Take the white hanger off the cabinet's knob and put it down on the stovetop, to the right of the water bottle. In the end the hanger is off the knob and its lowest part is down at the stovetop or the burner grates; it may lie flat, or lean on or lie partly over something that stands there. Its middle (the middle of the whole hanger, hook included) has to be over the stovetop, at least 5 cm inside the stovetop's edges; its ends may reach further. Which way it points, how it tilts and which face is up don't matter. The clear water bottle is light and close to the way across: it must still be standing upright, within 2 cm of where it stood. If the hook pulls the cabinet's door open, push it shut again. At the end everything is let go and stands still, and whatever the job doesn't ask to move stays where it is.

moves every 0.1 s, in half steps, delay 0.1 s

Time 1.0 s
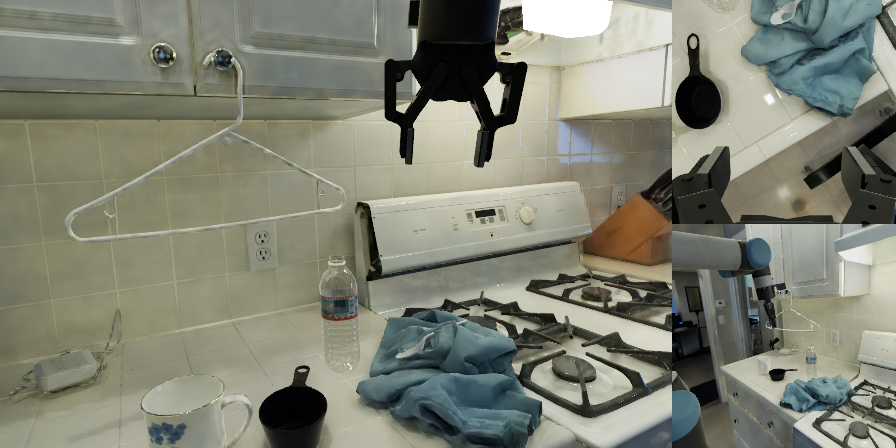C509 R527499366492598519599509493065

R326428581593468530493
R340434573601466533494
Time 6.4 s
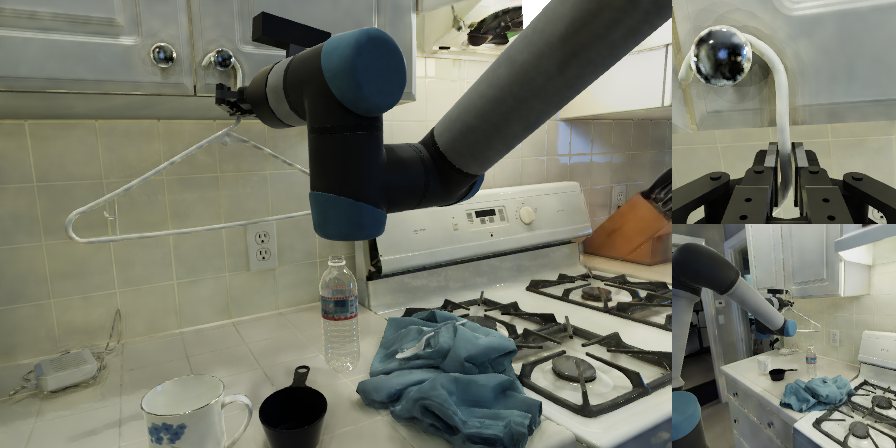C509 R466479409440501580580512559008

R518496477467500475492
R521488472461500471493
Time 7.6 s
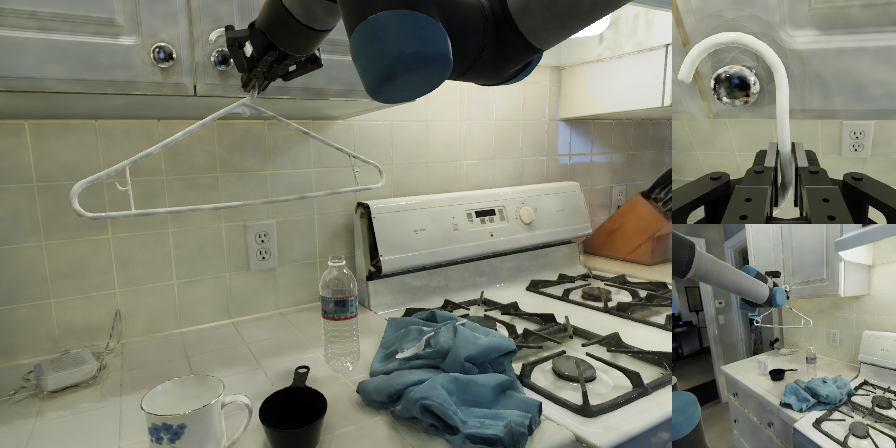C509 R474472398445538574583510556008

R563498443487498490493
R544500460491498493493
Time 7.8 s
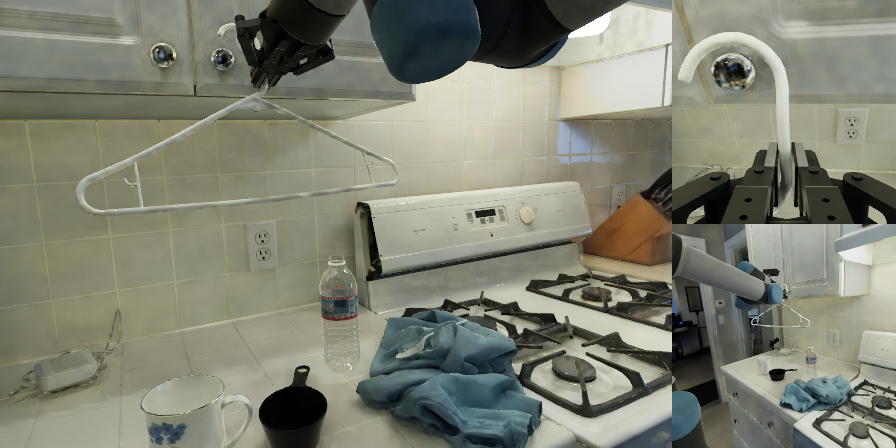C509 R478471395446542573583510555008

R528500475494500496493
R515500485
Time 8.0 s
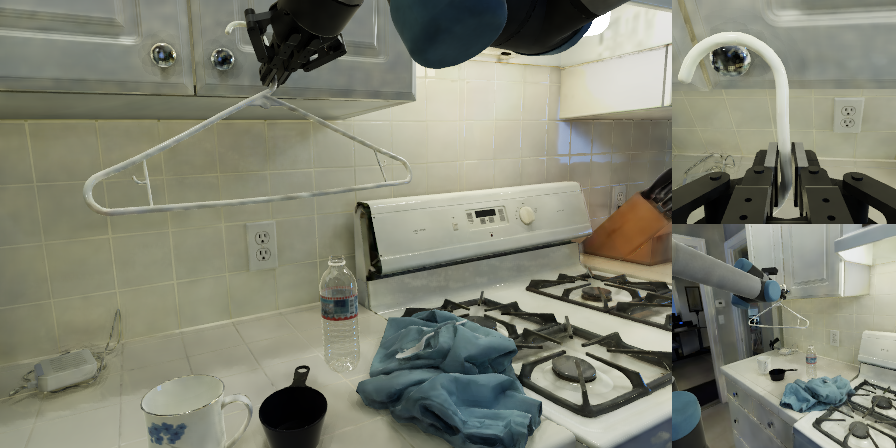C509 R481471392447545572583510555008

R509498492
R506498493
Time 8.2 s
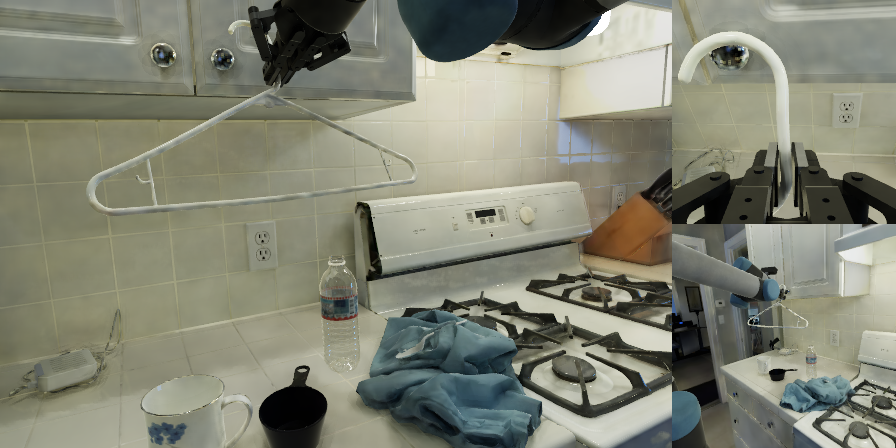C509 R482471391447546571583510555008

R505498496
R503500497
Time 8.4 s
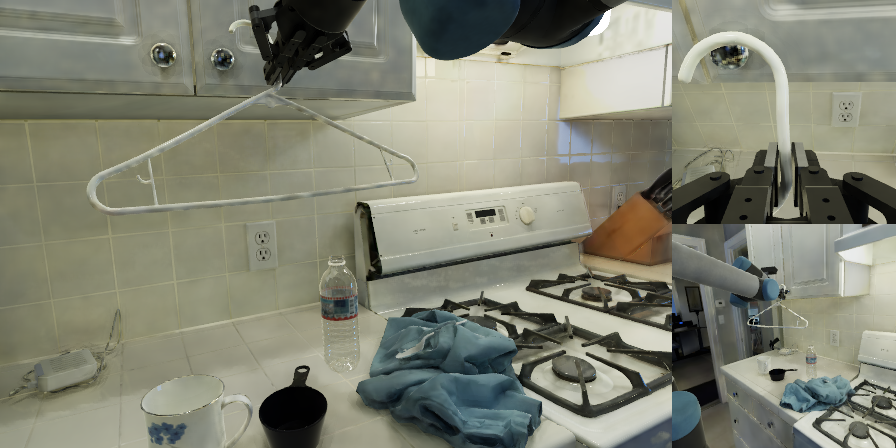C509 R483471391447546571583510555008

hold
hold
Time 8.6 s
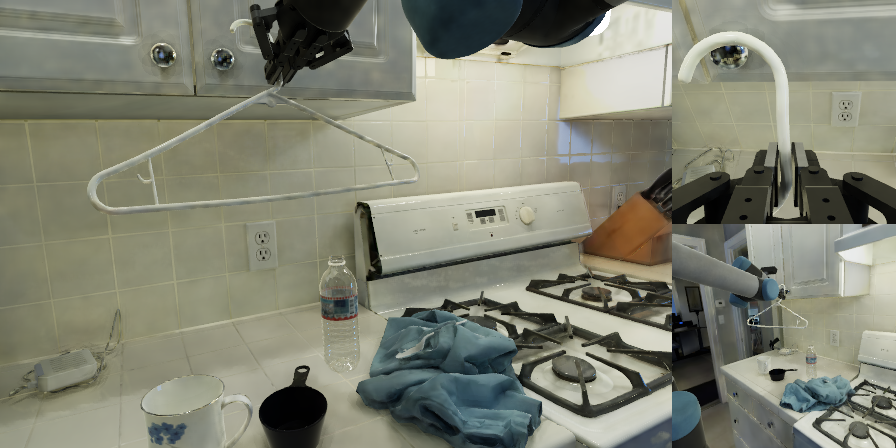C509 R483471391447546571583510555008

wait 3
R506506504499498498493
R517514508497498497493
R539534516490498491493
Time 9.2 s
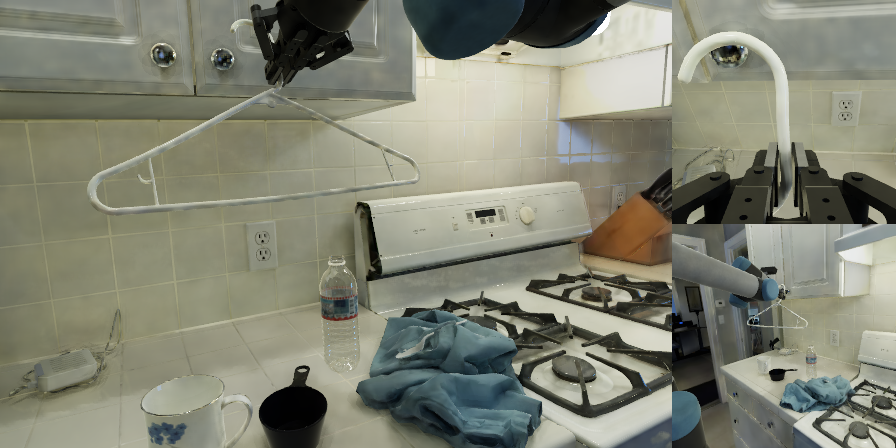C509 R483471391447546571583510555008

R560552524486496487493
R589580536478496479493
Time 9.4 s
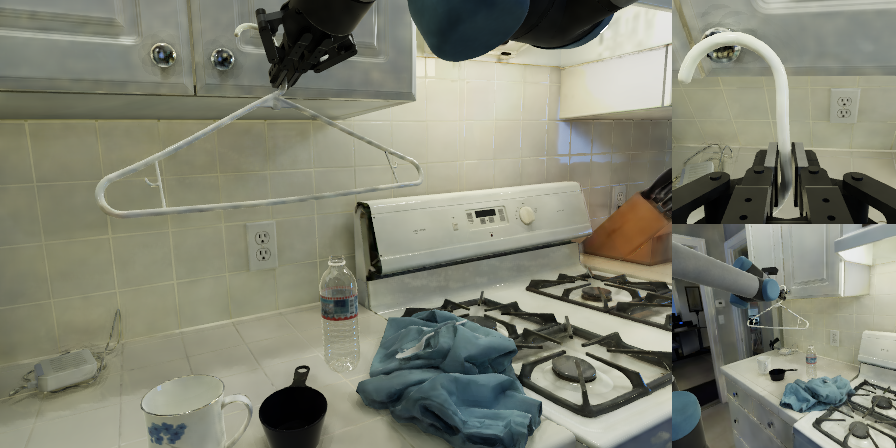C509 R485473391447547570583510555008

R615602545471494473493
R636620553467492468493
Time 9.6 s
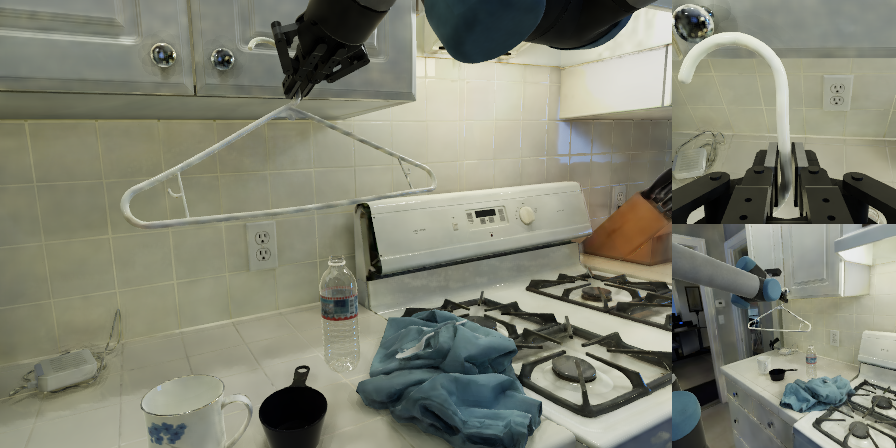C509 R490477393448552568583509556008

R651632558462492466493
R659638561461490464493
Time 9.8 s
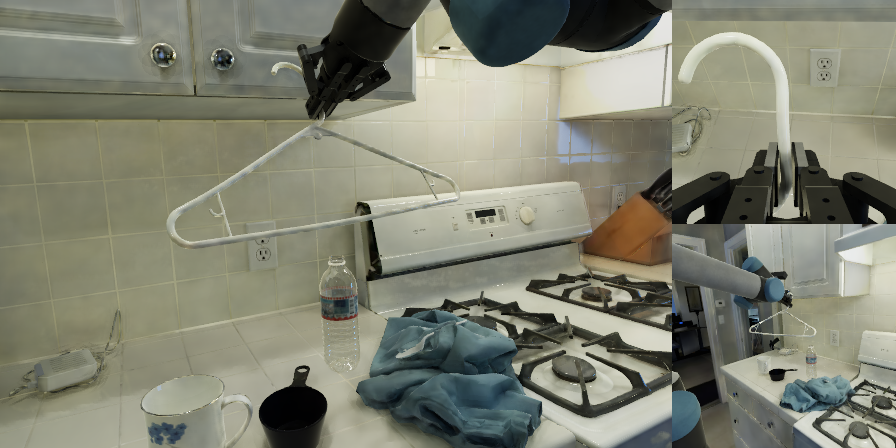C509 R497484397451560564582507556008

R663640561458490463493
R665640565458490463493
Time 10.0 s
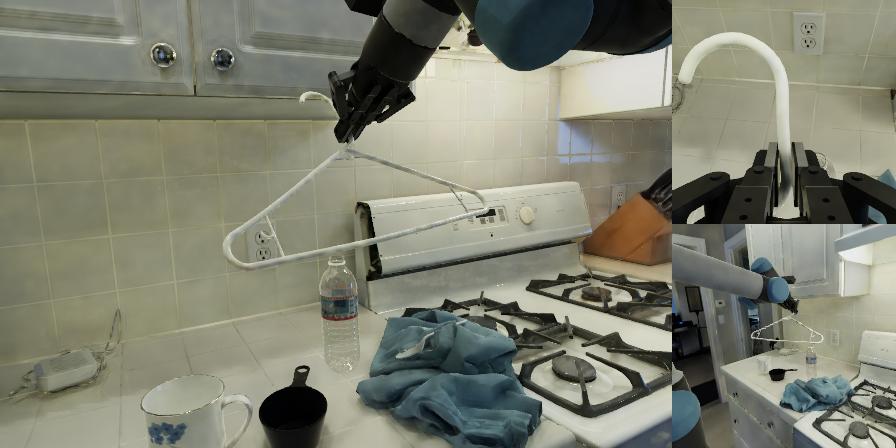C509 R507492401455568558582506557008

R665640566459490465493
R664636574462492466493
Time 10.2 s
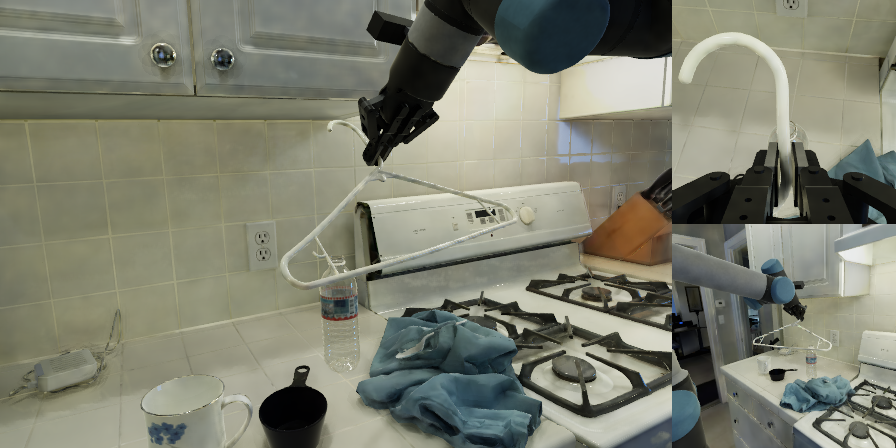C509 R517501404460576551581504558008

R662630583464490467493
R660622595468490470493
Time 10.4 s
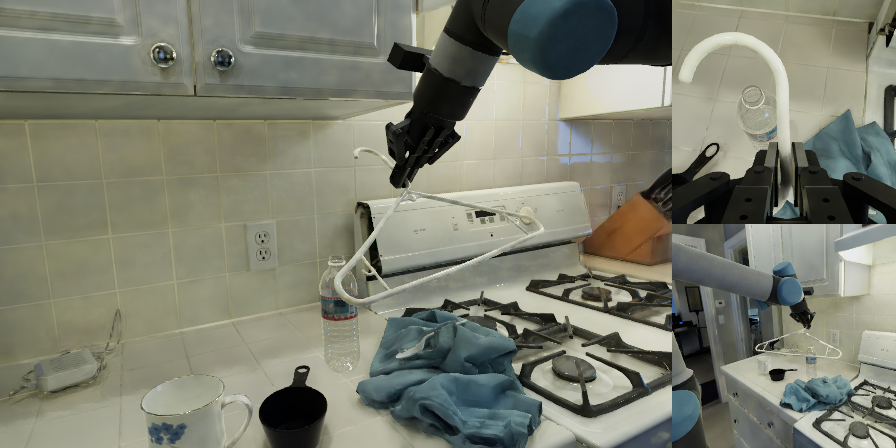C509 R527509409465583543580503559008

R658616606471490473493
R657608618475490476493
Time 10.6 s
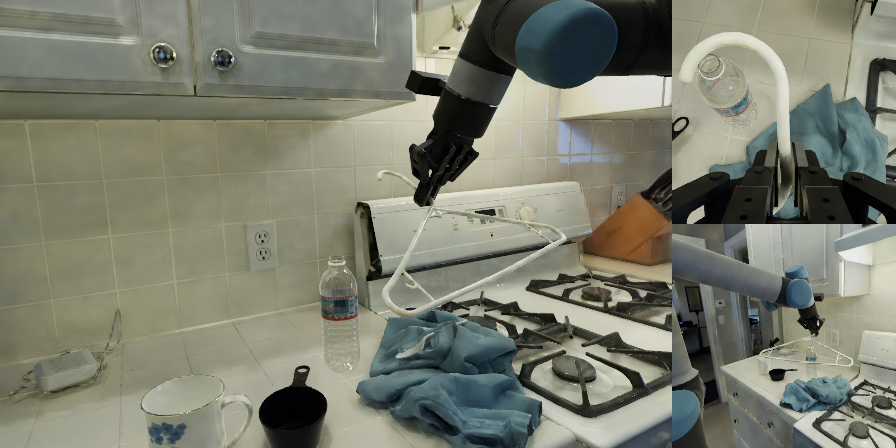C509 R536516414469588537579502561008

R656604627475490478493
R656602631478490479493
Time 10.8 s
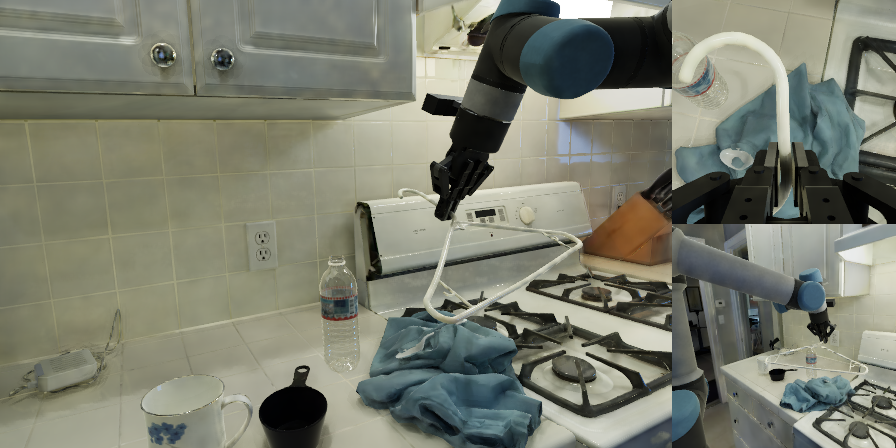C509 R545523421473591531578502562008

R655600634478490479493
R656600636478490479493
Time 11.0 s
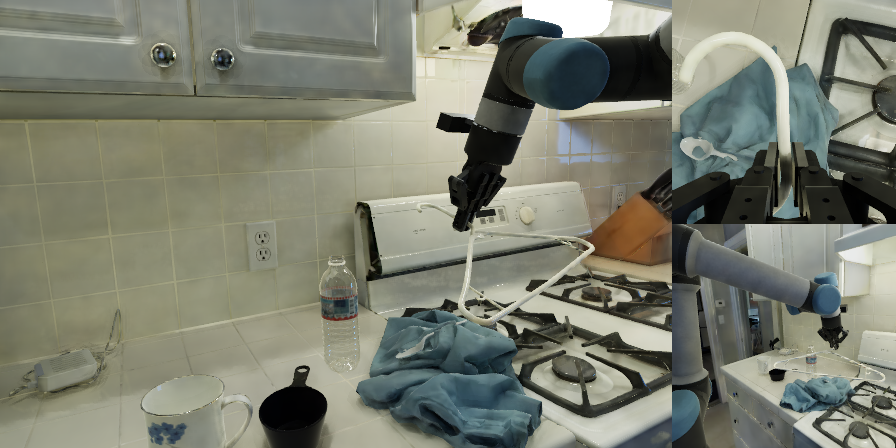C509 R555529429477594527577501564008

R656600636478490479493
R656600636478490479493
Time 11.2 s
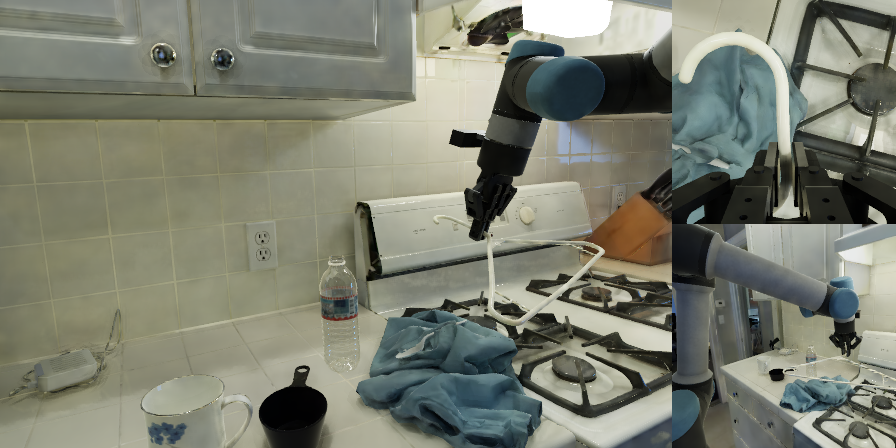C509 R564535437480596522576501565008

R656602636478490479493
R654602637478488479493
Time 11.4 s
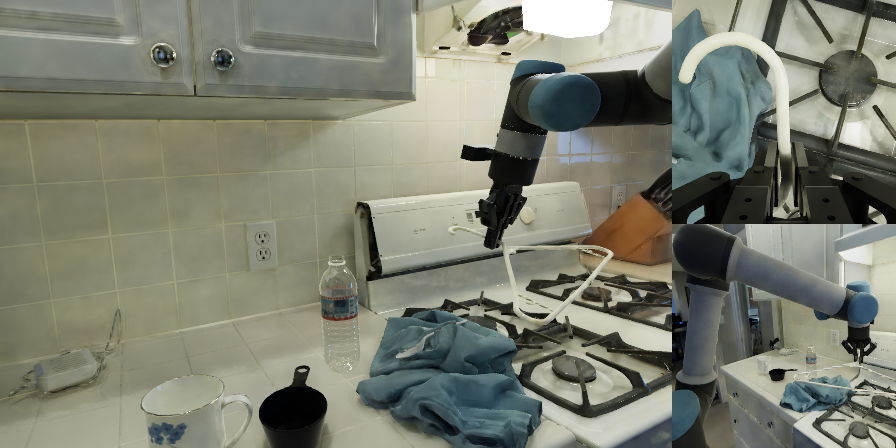C509 R573541445484597517575500567008

R654602637478488479493
R651602634479488481493
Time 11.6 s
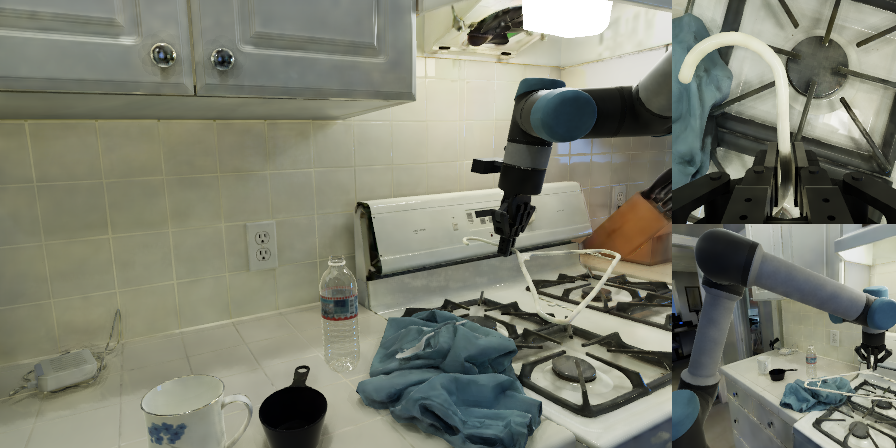C509 R582547453488598513573500568008

R646602629481490480492
R638604619481492482492
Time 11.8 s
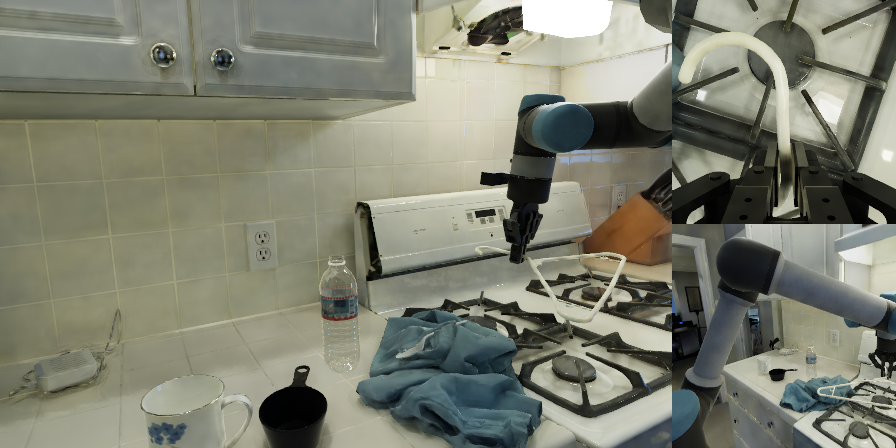C509 R591553461492599508572500570008

R628606613484492483492
R611606598486494487492
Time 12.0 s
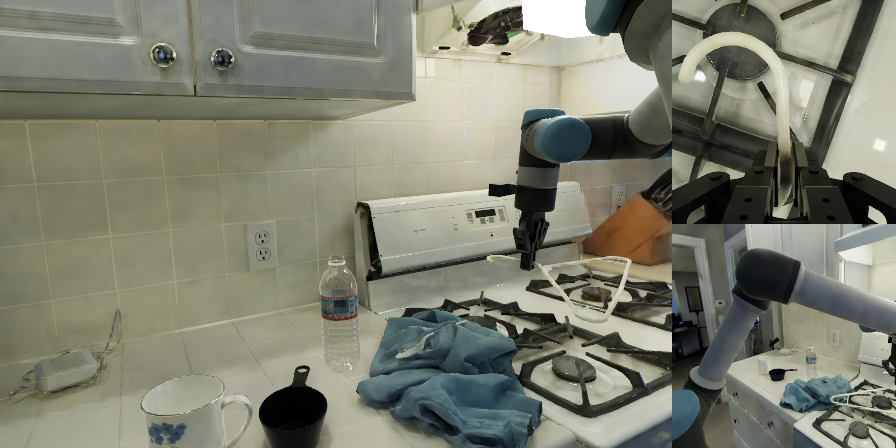C509 R599558468496600504570500571008

R597604585488494488492
R577598567490496491492
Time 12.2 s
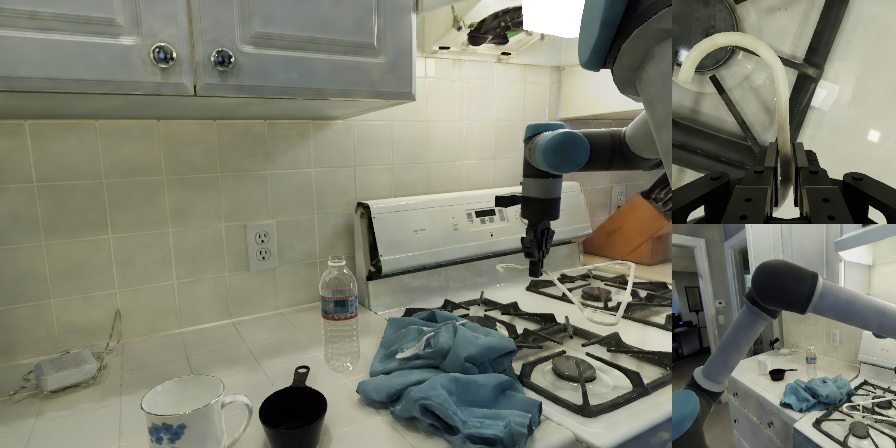C509 R606565475499600501569500572008

R561592552492496492492
R542582537494496496492
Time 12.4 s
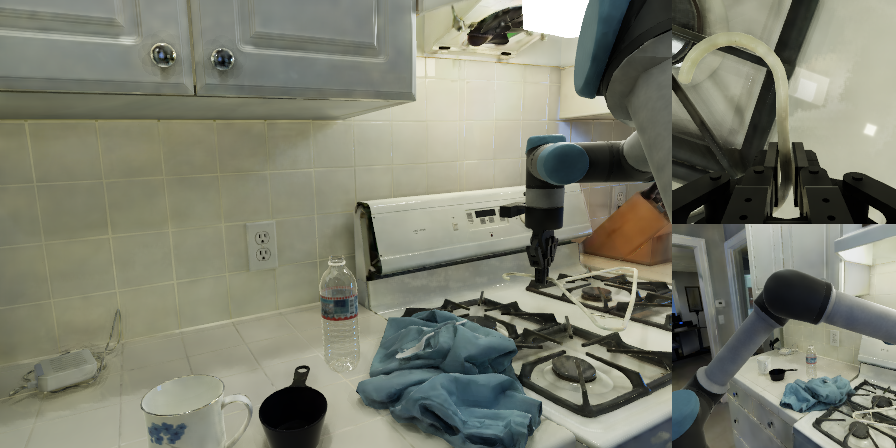C509 R611570479501600499569500573008

R527572523
R517560514
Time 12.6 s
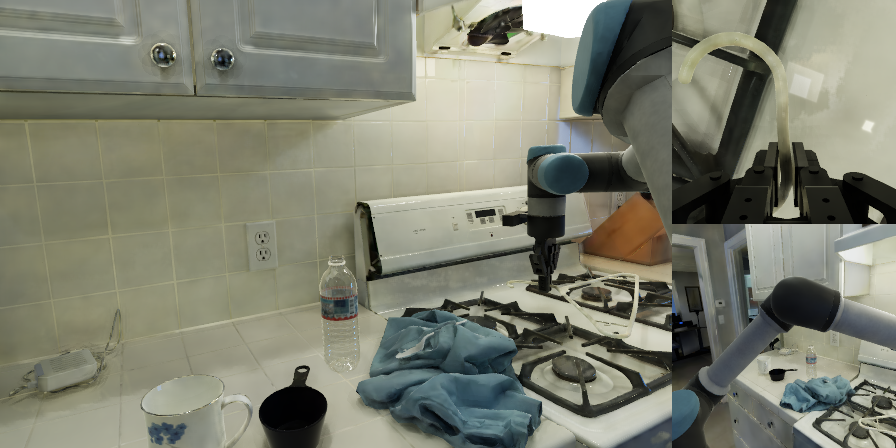C509 R614575481502600498568500573008

R510550509
R507538506
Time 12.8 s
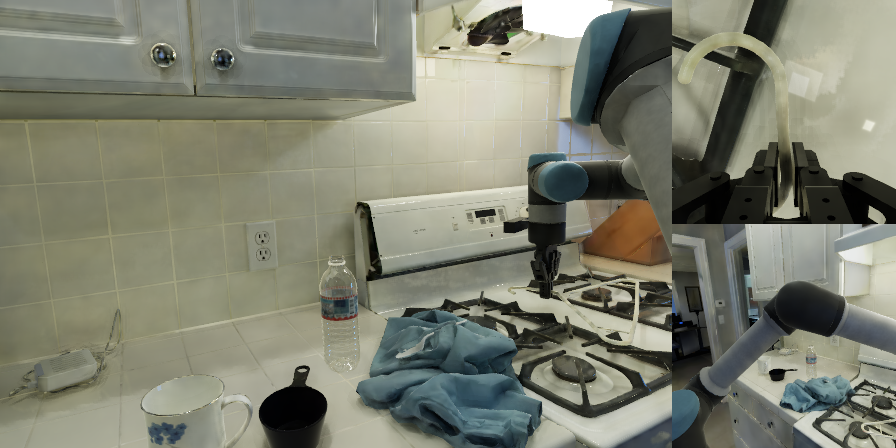C509 R615579482502600498568500573008

R503530503
R503522501
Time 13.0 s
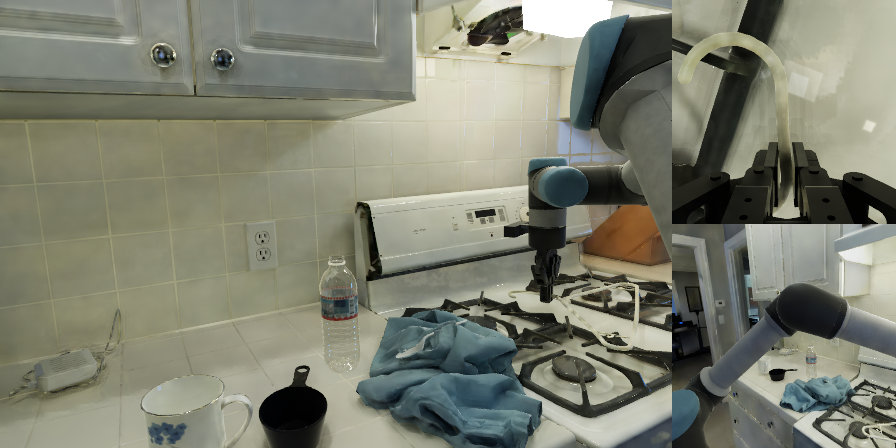C509 R616581483502600497568500574008

R501516502
R500512500
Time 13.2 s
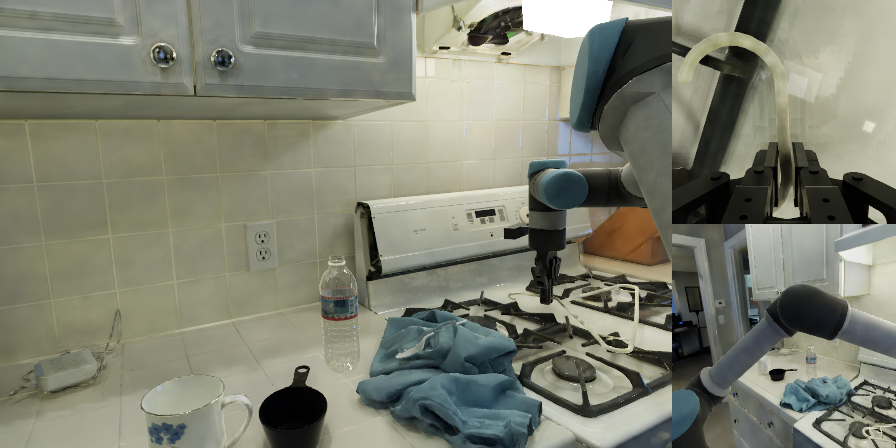C509 R616582483502600498568500574008

R502510499
R502508499
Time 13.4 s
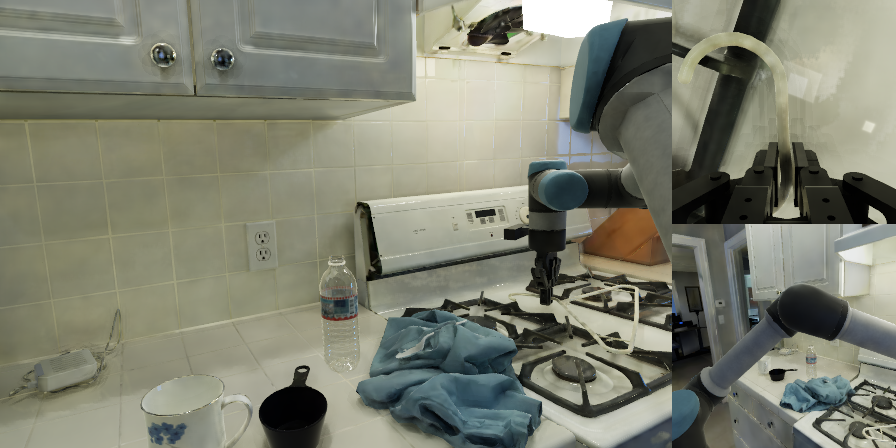C509 R616582483502600498568500574008

R502508499
R500508500
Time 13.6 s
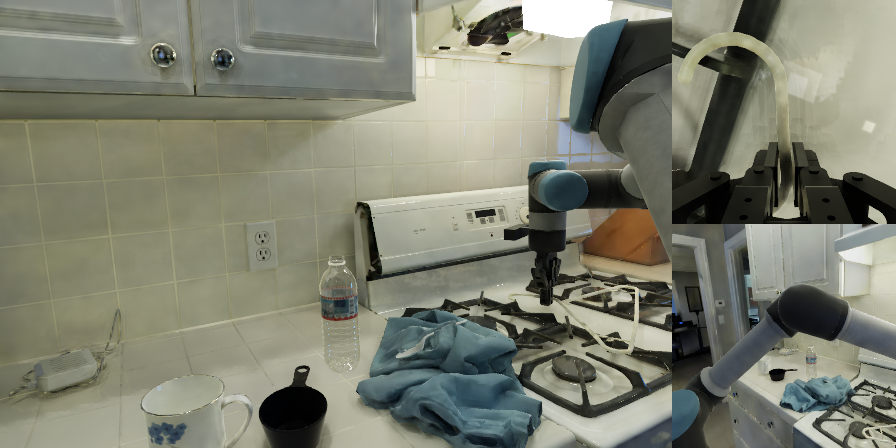C509 R616582483502600498568500574008

R500506500
hold
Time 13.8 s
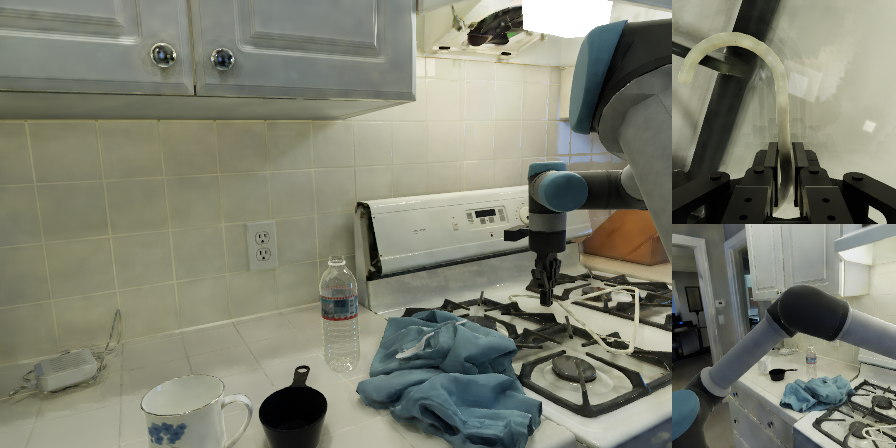C509 R616583483502600497568500574008

hold
hold
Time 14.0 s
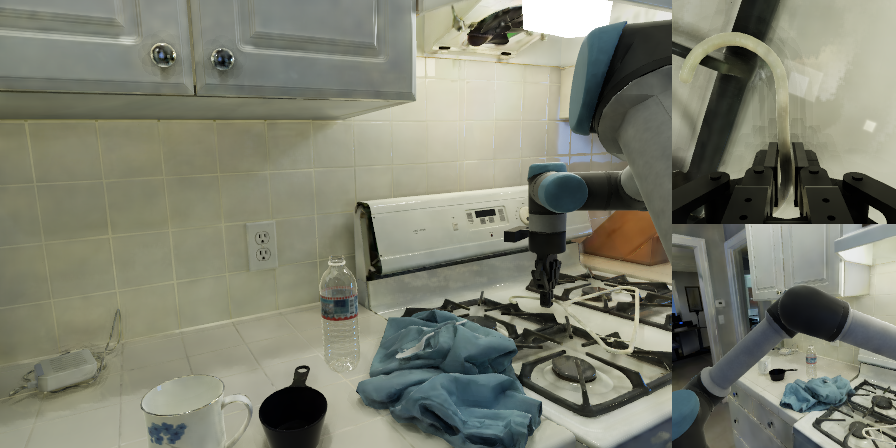C509 R616583483502600497568501574008

hold
R500498500502500499526
R500498500500500500526
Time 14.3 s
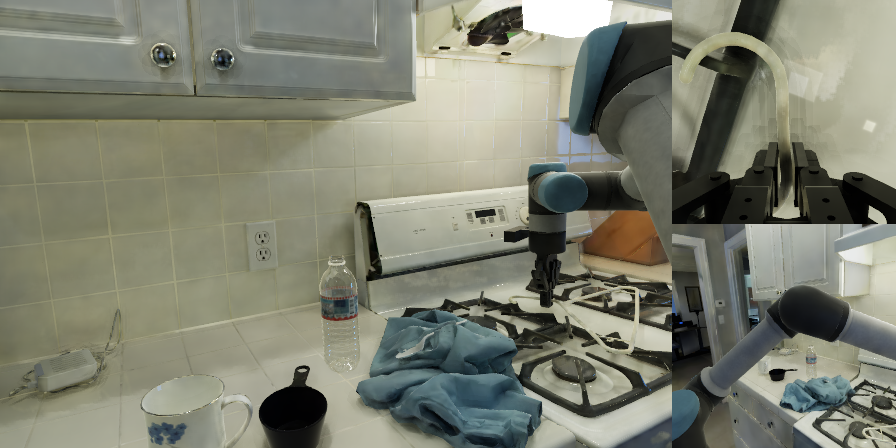C509 R616583483502600497568500574008

R500492500500500500526
R499486498500500500526
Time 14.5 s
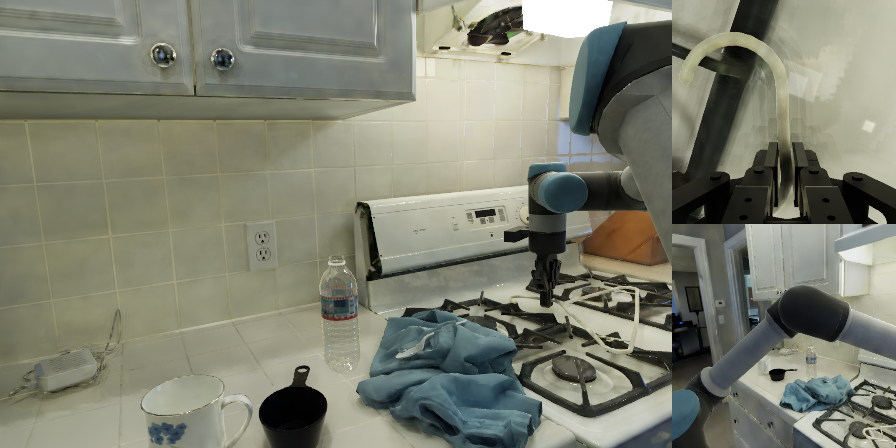C509 R616583483502600497568500574013

R499466498500500500516
R501448497
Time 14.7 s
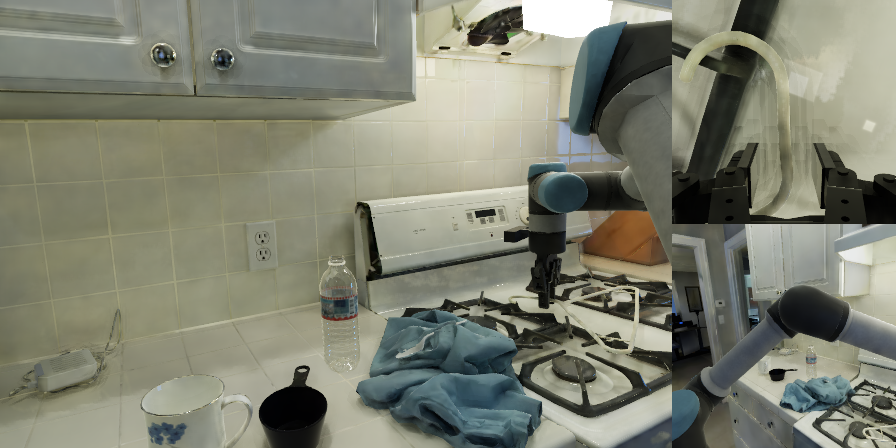C509 R616583483502600497568501574033

R504416494
R507392491
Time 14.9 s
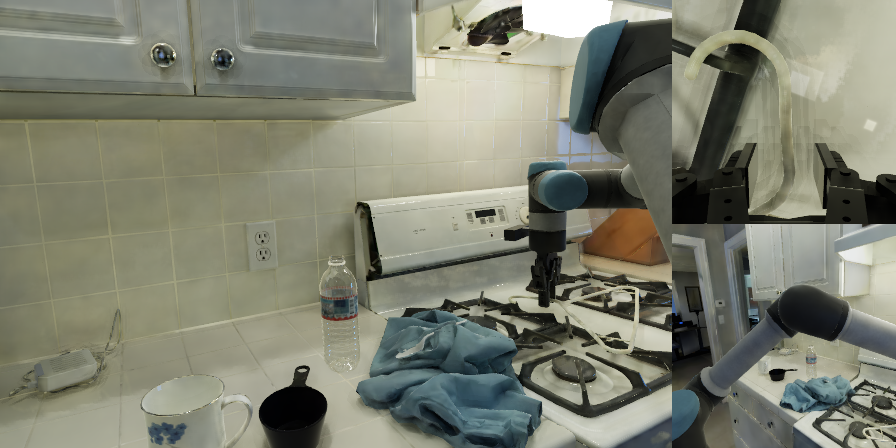C509 R616582482502600497568501574034

R510378487
R513370484
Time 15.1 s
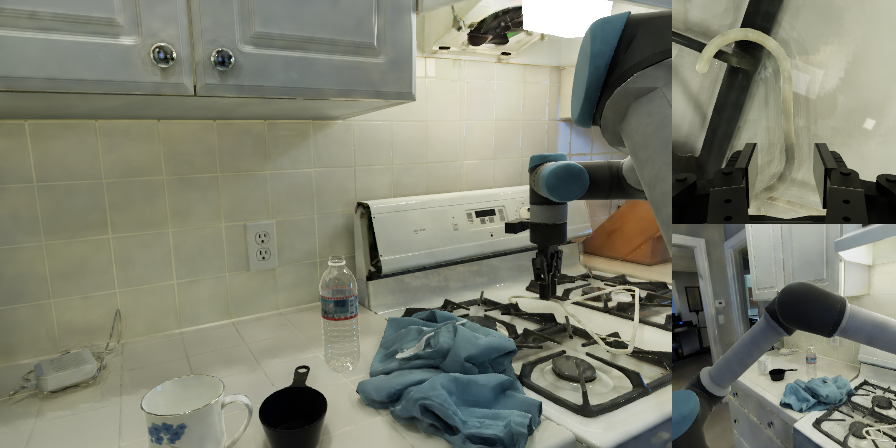C509 R616577482502600497567501574034

R512386486
R510402487
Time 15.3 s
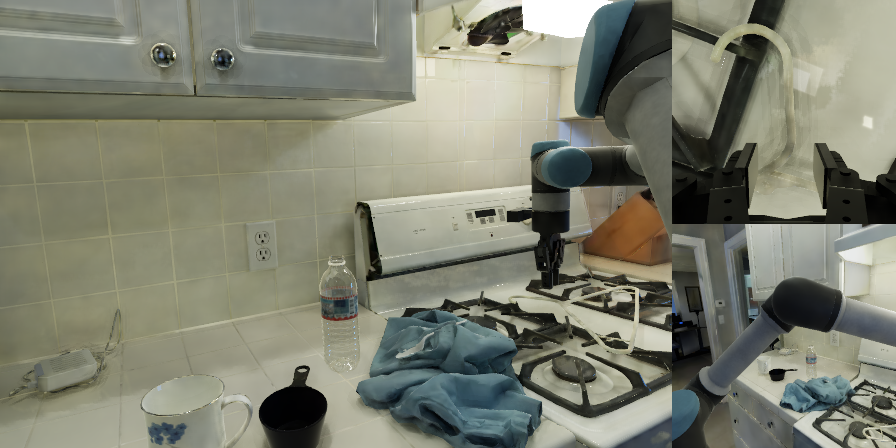C509 R617570481502600496567501574034

R508428492
R505450496
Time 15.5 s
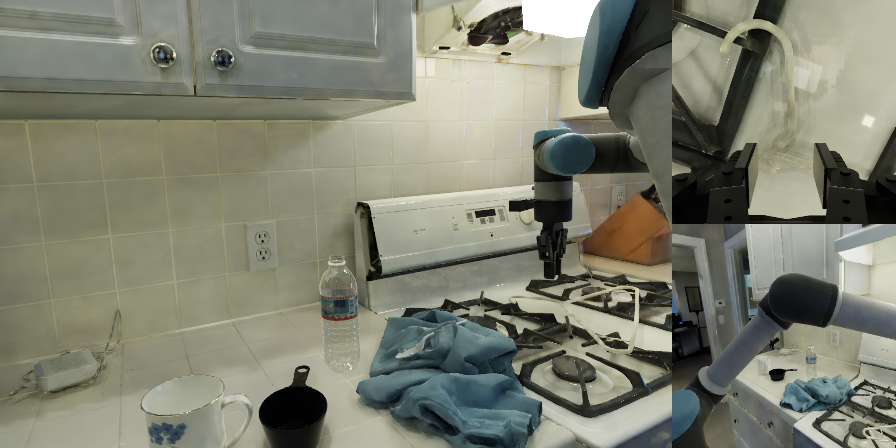C509 R618565480502600496567501574034

R504466498
R502476499
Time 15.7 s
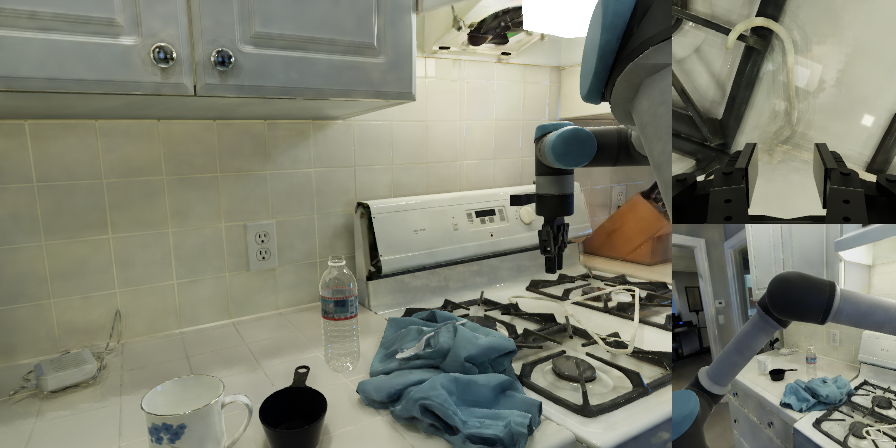C509 R618562480502600496567501574034

R502480499
R500484500
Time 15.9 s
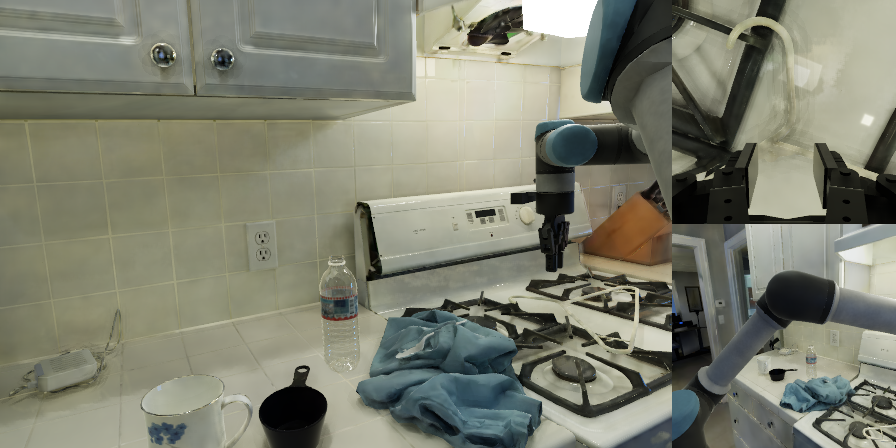C509 R618561480502600497567501574034

R500488500
R500494500
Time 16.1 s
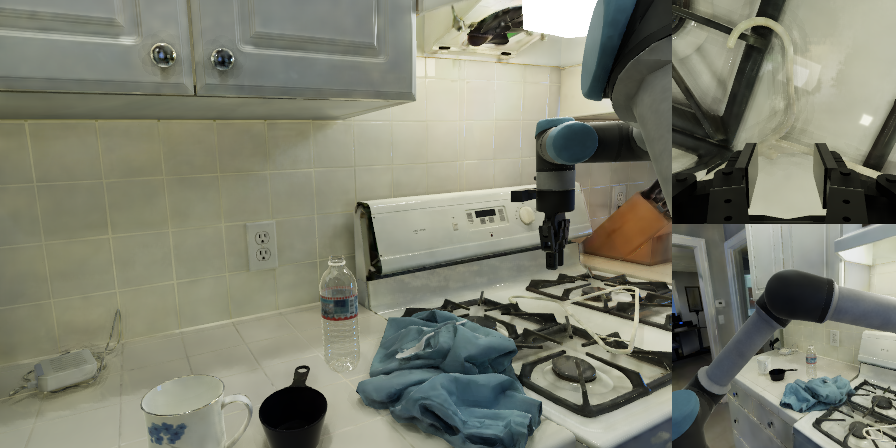C509 R618560480502600497568500574034

hold
hold
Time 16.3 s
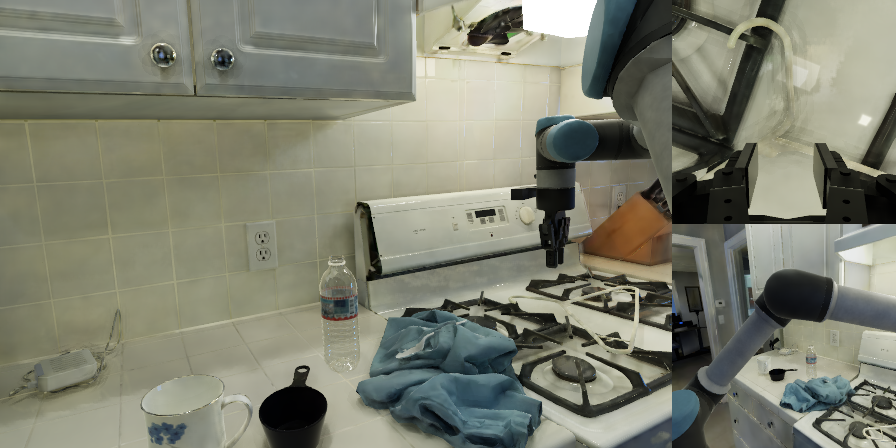C509 R618559480503600497568500574034

R500504500
R500504500
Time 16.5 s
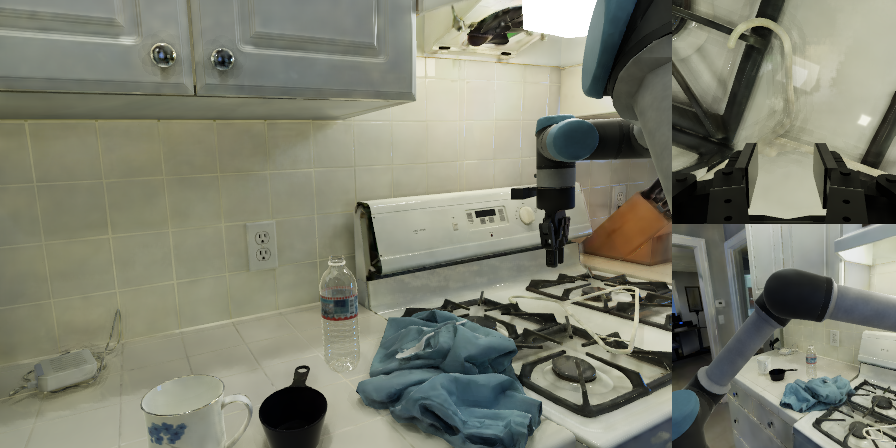C509 R618559480503600498568500574034

R500504500
R500504500
R500504500
R500504500
R500504500
R500504500
R500504500
R500504500
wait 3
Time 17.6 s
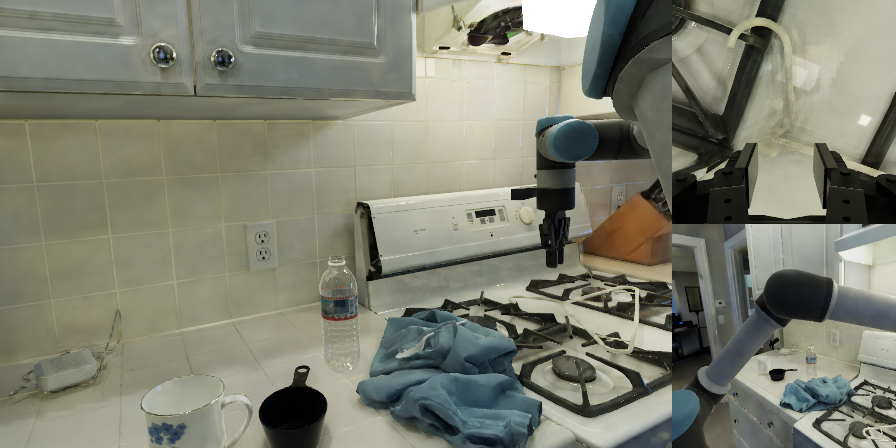C509 R618559480503600497568500574034

hold
hold
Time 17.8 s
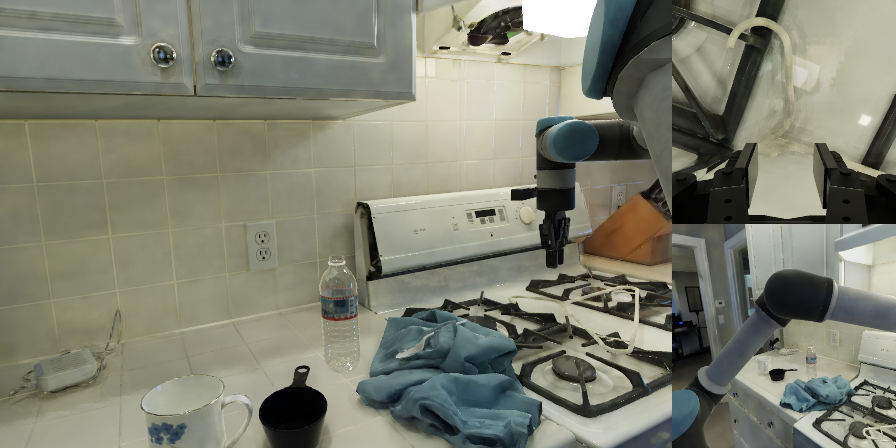C509 R618560480502600497568500574034

hold
hold
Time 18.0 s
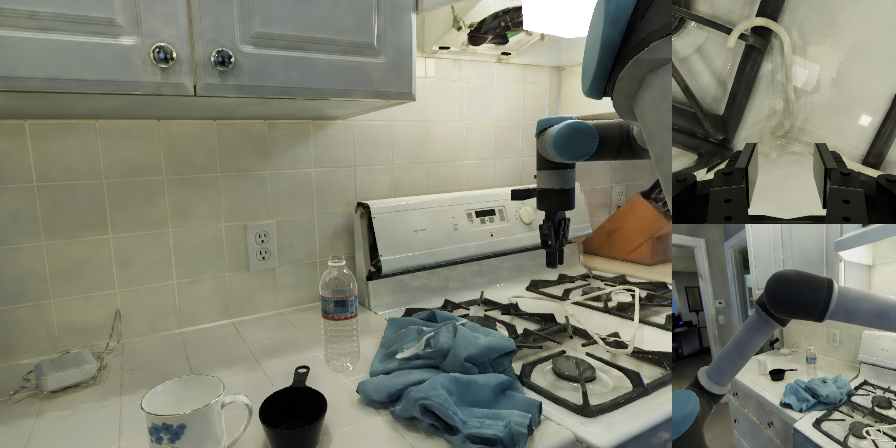C509 R618560480502600497568500574034

hold
hold
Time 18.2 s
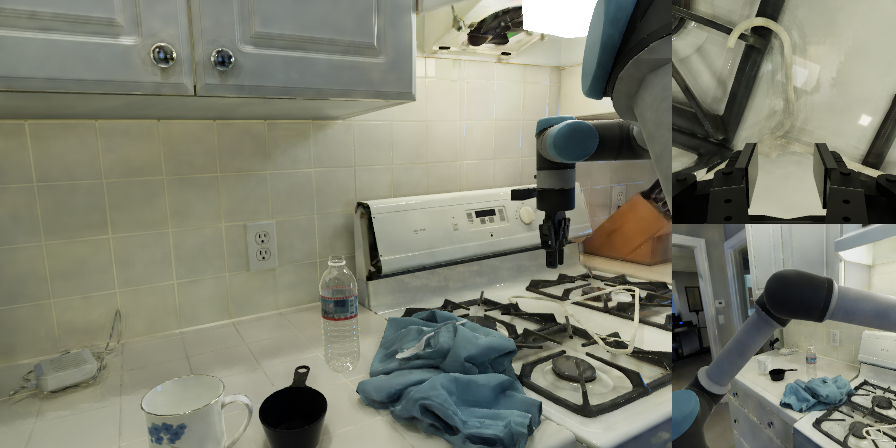C509 R618560480502600497568500574034

hold
hold
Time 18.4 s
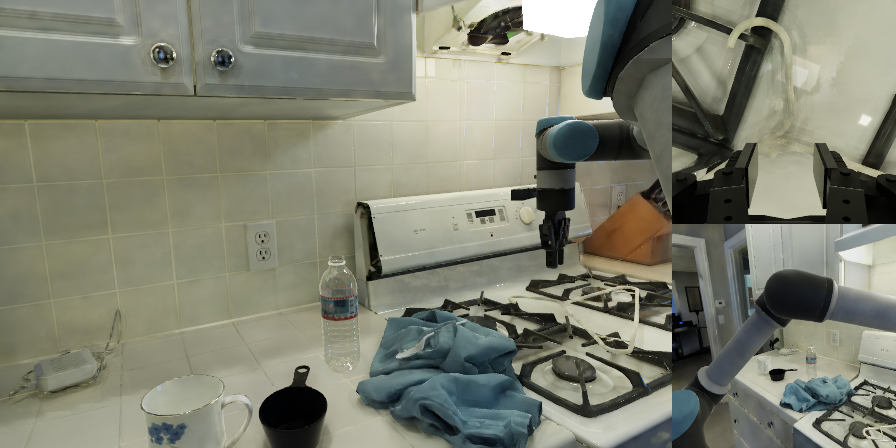C509 R618560480502600497568500574034

hold
hold
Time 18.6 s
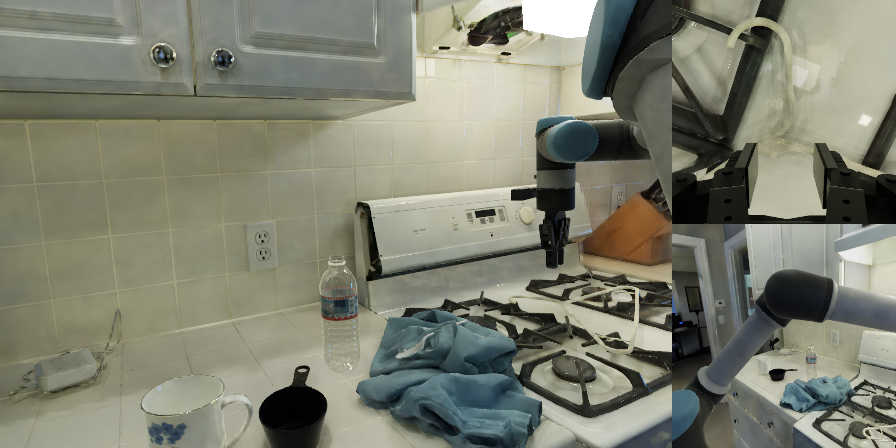C509 R618560480502600497568500574034

hold
hold
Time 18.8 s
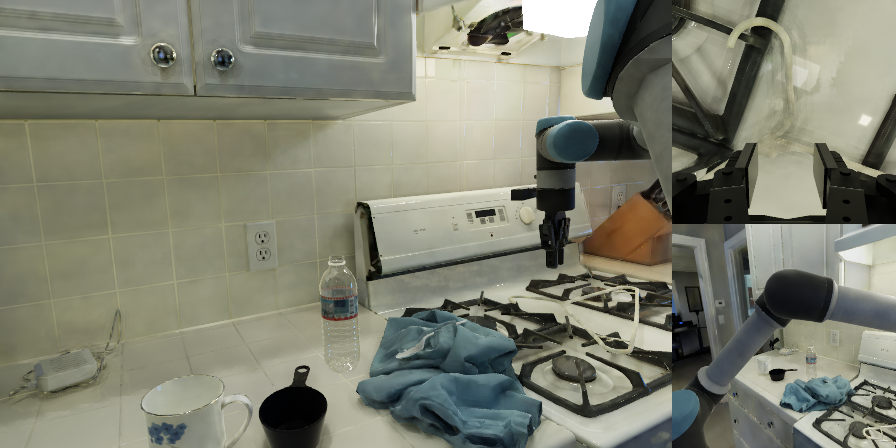C509 R618560480502600497568500574034

done
